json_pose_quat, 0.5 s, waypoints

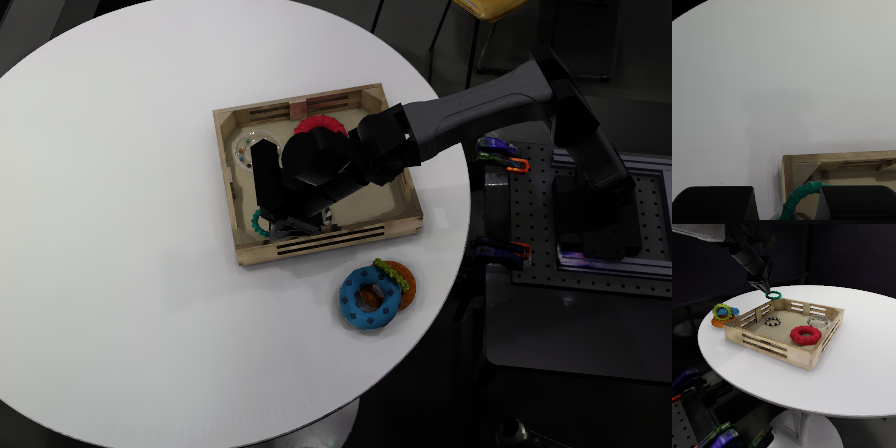R 539 183 91, 74 15 -66, 24 -97 5, 9. Camera 402 740 1071, 4 -51 -86, -100 -9 0
{"arm": {"position": [0.539, 0.183, 0.091], "rotation": [0.025, -0.902, -0.121, -0.413], "gripper": 0.009}}

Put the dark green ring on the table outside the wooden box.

{"arm": {"position": [0.500, 0.281, 0.031], "rotation": [-0.011, -0.895, -0.252, -0.368], "gripper": 0.004}}
